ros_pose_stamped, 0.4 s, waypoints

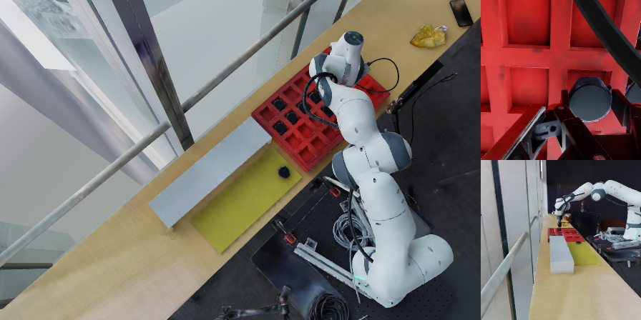R 631 -427 61, 0 1 -100, -7 100 1, 48. Camera 341 362 1466, 20 -19 -96, -67 -74 1
pose: {position: {x: 0.6305, y: -0.4268, z: 0.0609}, orientation: {x: -0.033, y: 0.999, z: 0.004, w: 0.001}}
gripper: {position: 0.0483}

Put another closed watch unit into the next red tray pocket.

pose: {position: {x: 0.6281, y: -0.4265, z: 0.0560}, orientation: {x: -0.033, y: 0.999, z: 0.003, w: -0.001}}
gripper: {position: 0.0077}
